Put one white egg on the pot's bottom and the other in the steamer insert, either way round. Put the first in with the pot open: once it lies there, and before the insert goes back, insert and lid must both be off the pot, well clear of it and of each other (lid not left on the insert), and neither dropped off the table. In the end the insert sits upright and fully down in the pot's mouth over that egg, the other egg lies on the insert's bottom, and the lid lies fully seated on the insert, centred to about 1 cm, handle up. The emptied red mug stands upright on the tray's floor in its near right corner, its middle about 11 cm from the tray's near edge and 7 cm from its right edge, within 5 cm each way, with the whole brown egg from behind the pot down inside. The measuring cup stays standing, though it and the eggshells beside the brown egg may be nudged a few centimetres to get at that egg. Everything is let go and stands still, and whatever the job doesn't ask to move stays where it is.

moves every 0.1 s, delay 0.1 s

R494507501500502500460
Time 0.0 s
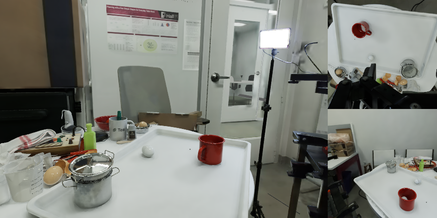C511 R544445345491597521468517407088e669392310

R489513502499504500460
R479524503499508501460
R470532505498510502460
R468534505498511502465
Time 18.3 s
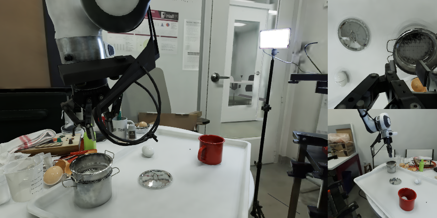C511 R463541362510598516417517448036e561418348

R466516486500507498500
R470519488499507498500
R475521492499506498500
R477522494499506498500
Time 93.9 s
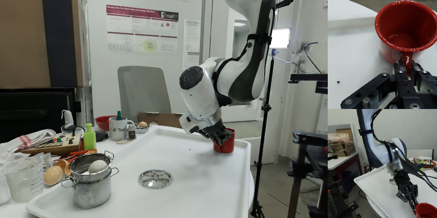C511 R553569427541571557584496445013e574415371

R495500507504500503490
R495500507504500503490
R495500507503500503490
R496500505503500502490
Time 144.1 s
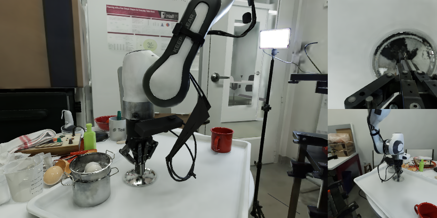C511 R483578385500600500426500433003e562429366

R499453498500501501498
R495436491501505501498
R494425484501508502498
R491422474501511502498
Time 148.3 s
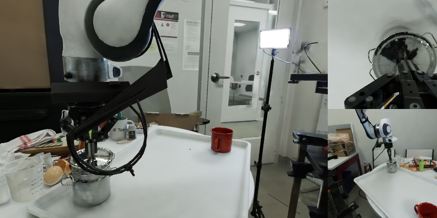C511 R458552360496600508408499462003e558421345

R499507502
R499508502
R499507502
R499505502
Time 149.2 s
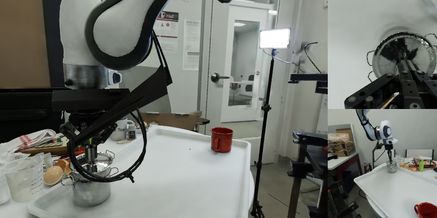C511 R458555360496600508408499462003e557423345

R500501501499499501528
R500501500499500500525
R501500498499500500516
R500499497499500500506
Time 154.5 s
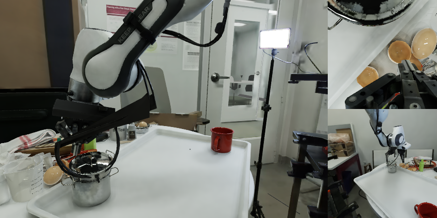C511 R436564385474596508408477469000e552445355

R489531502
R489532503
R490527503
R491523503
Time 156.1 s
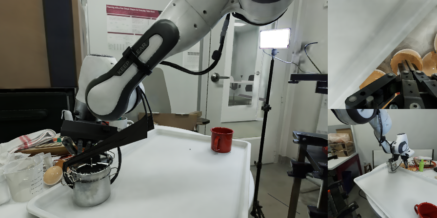C511 R435577393473596510408477470000e552460357

R512470492
R515461490
R511463481501494501500
R507468474503490503500
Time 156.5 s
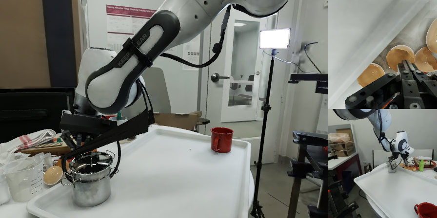C511 R434571393471595510408476469000e552455357

R501477464506484506500
R497485459509480507500
R496489460510479507500
R496491463510480507500
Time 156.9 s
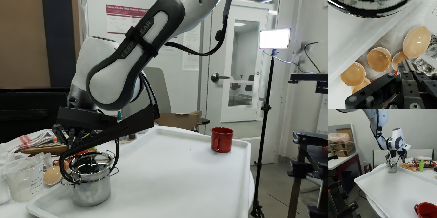C511 R430565384462592510416470455000e551448355

R496497475508484504500
R496503485507488503500
R494506495505492501500
R490508501503495500500
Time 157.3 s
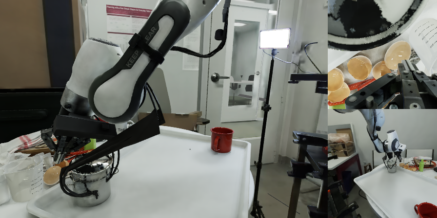C511 R427565375455589511425469441000e550448352

R486507504502497500500
R481505506
R480504505
R478504504
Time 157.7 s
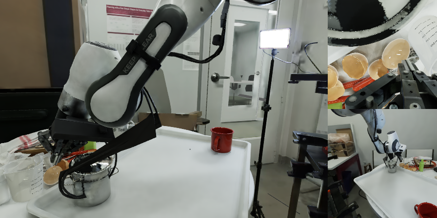C511 R424566377454588511427470439000e550452351

R479503503
R480503503
R485504503
R490504502
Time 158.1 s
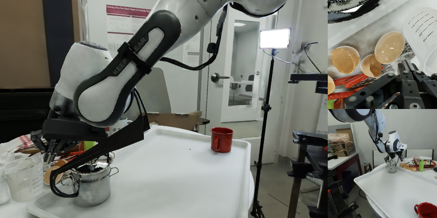C511 R419566378454588512427470438000e549458351

R501499500
R510493497
R519486495
R527480494497501499500
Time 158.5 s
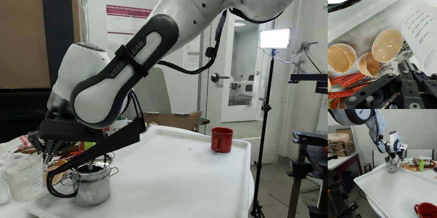C511 R418566378453588512427470438001e549460351

R530480496492505498500
R532482500487510498500
R529487501482514498540
R526491500479516499540
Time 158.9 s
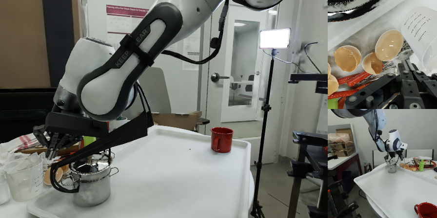C511 R422563378453588509425466443002e550453353

R522495499477517499540
R519497499476517499539
R516497498476517499530
R514497498476517499521
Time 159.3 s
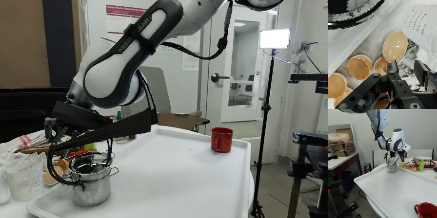C511 R426562381453588499418455464036e553450360

R511497496482513499511
R510498495483512499500
R509500494483512499500
R508500493483511499500
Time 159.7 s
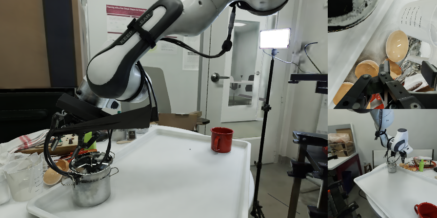C511 R428562383451587491415450483052e556450365

R507500495485510499500
R506499495489506498500
R505498494493504498500
R503497492495502498500
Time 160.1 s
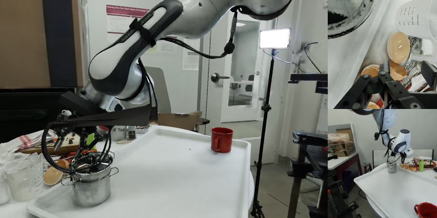C511 R429563383450586486414449496052e557451368

R502496491495501499500
R503497492496501499500
R503497493496501498500
R504498495497501498500
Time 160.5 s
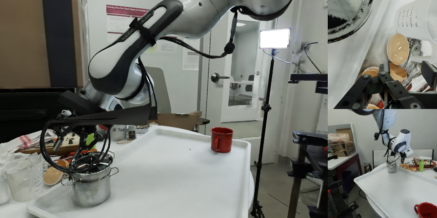C511 R429563382450585485414449497052e557451369

R503498497
R503497499
R502498500
R502498500
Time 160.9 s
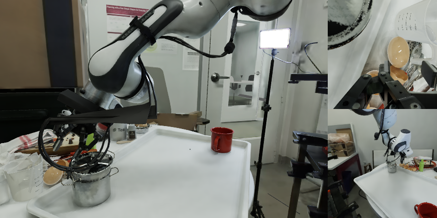C511 R429563381451585483413450500052e558451369

R502498500
R502498500
R502498500
R501498501
hold
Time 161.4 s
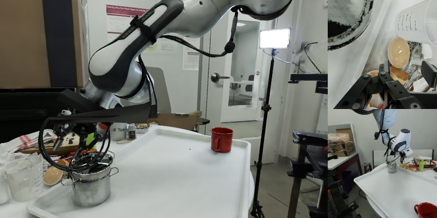C511 R430562381451586483413450499052e558450369

hold
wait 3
R496507499501499500500
R492514498503498500500
R488520497504498501500
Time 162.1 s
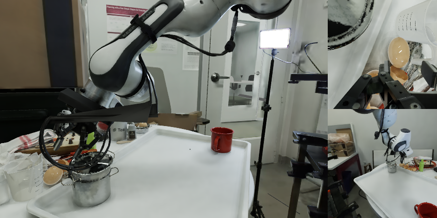C511 R430562381452586483413451499052e558450369

R482526497504498501500
R478529497504498502500
R476530498503499502500
R479524500502500503500
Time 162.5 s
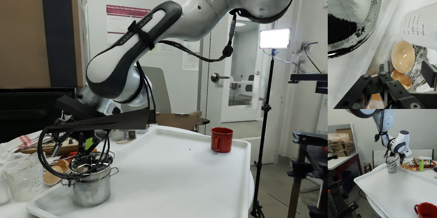C511 R429567379453587484412452495052e556454367

R480522502502500503500
R482519503502500502500
R483518503
R484516502
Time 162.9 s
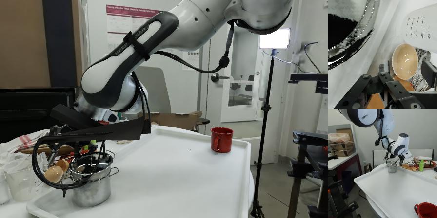C511 R426571378453587484413452495052e555460365

R484516501
R485516501
R485516501
R487515501502500503500
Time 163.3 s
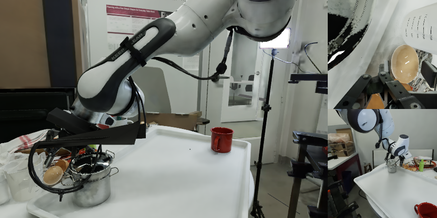C511 R424574378453587484412452495052e554465363

R489513502502500503500
R491511502
R492509503
R492507502
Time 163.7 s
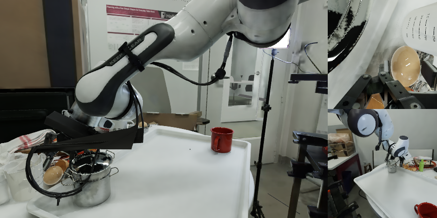C511 R423576378453587484413452495052e554468361

R493507502
R493505502
R493501504
R493497506
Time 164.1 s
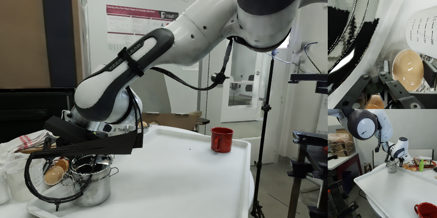C511 R423578377453587485413451495052e554471360

R496496506
R498497504
R499497502
R500497500
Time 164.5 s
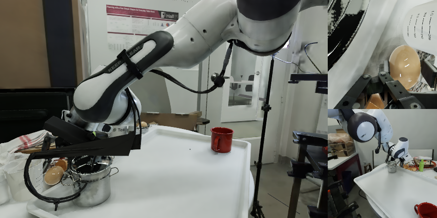C511 R421578379451586486414450494052e554473359

R500498499
R501499498
R501499498
R501499498
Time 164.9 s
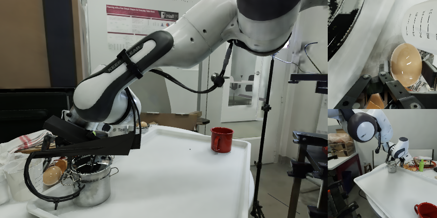C511 R421578379451586486414450494052e554473359

R501499498
R501499498
R501499499
hold
hold
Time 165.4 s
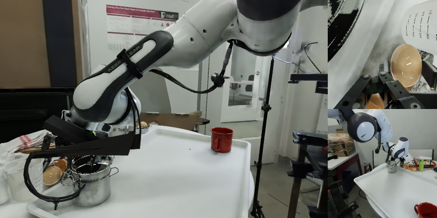C511 R421578379451586486414450494052e554473359

hold
R501499499499500499460
R501499499499500499460
R501499499499500499460
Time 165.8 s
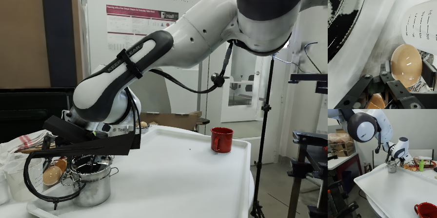C511 R421578379451586486414450494046e554473359

R501499500500500500460
R500499500500500500460
R500499500500500500460
hold
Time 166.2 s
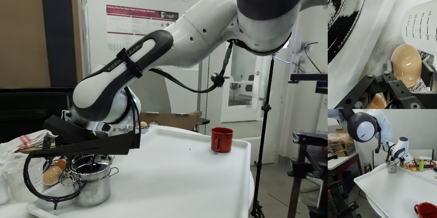C511 R421577378451586485414450494043e554472360

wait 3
R506493501
R510485503
R518471506
R525459508
R532451508
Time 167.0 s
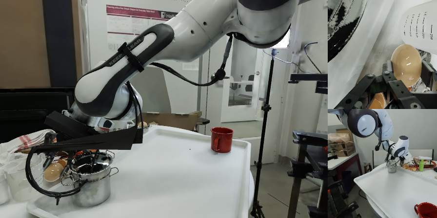C511 R423574379451586486414450494043e554466362

R536447506
R541440506500499497490
R544435507501499495490
R548432509502499493490
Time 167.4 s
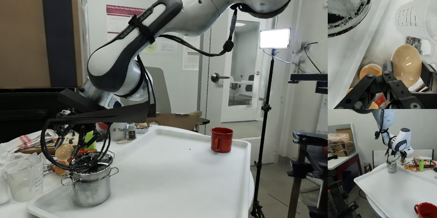C511 R430559384452587486413451494043e558447368

R552432510502499492490
R555447512502499492490
R556462515502500492490
R553476516502500493490
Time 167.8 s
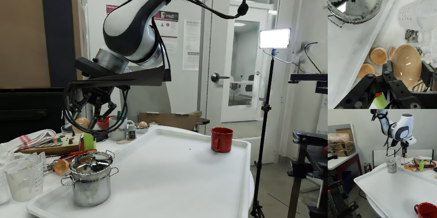C511 R442541388458590487410457492043e566427370

R551488516502500494490
R548494516502500495490
R546497517502499496490
R533496513502499497490
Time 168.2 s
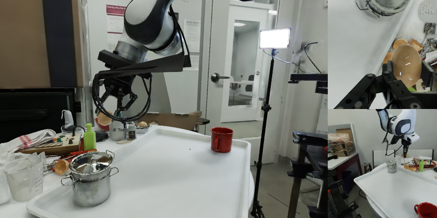C511 R458538394464593488407463492043e574416371

R531495514502499498490
R531495515502499498490
R535495517502499497490
R528494516502499498490
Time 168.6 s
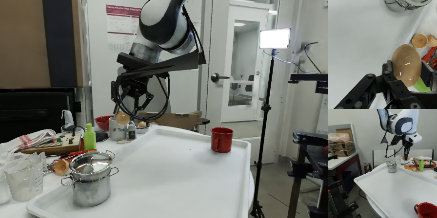C511 R471539399468594489406468492043e579411372

R529494516502499498490
R530493517502499498490
R534494518502499497490
R526493516502499498490
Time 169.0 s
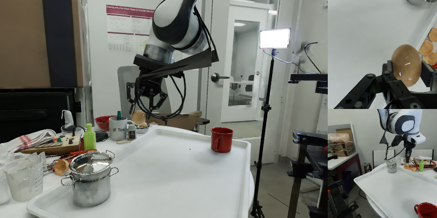C511 R482540404472596490405471492043e583407372

R527493516502498498490
R528493517502498498490
R532494519503498497490
R525493517503499498490
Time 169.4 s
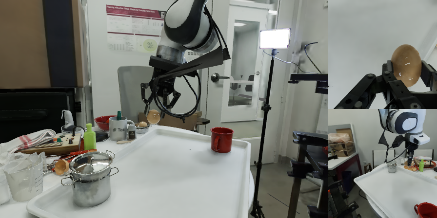C511 R494541409476597491403475491043e588404372

R526493518503498498490
R527493518502498498490
R531494520502498497490
R524494518502498498490
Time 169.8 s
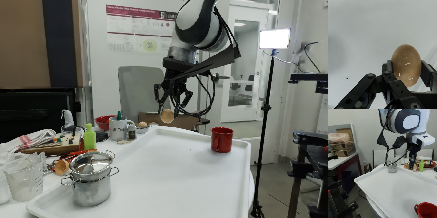C511 R505541413480598492403479491043e591401372

R524494520503498498490
R526494520503498498490
R530494522503497497490
R523493520503497498490
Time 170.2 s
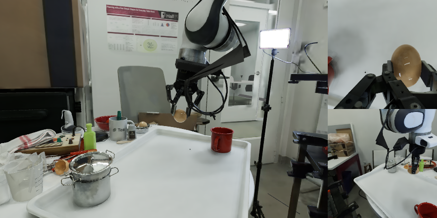C511 R516542418484598493402483491043e595399372

R524493521503497498490
R526494522504497498490
R531495524504497497490
R524495522504497497490
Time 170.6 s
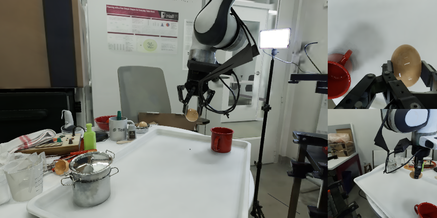C511 R527542423487599494401486491043e598397372

R525494523504497497490
R526494524504497497490
R530494526504496496490
R524494524504496497490
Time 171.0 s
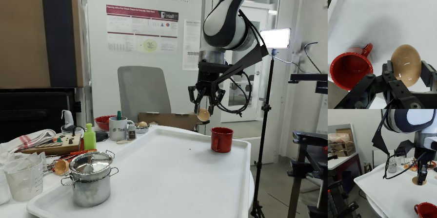C511 R538542428491599495401490491043e601396372

R524496524504496497490
R524499524504497497490
R525500525503497497490
R518500523503497497490
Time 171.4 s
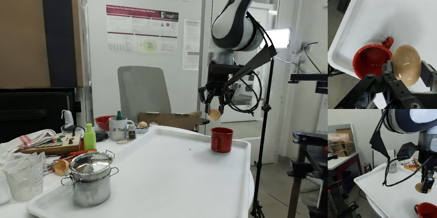C511 R549543432495600496401494491043e604395372

R513502521503496498490
R507504519504496498490
R504507517503496498490
R502508518504496499490
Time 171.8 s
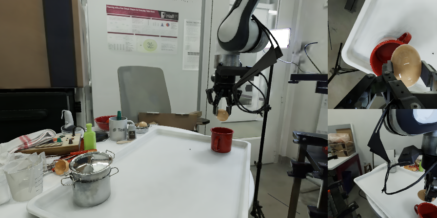C511 R557545435498600497400497491043e605395373

R499508518504496499490
R495507518504496500490
R492508518504497500490
R490510518504497500490
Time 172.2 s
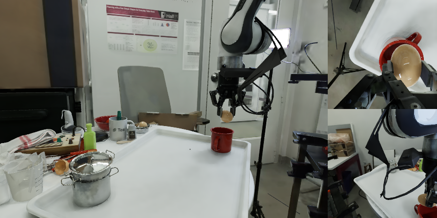C511 R561546436500600497400500490043e605395373

R490511518504497500490
R490512519504497500490
R488510519504497501490
R486508519504497501490
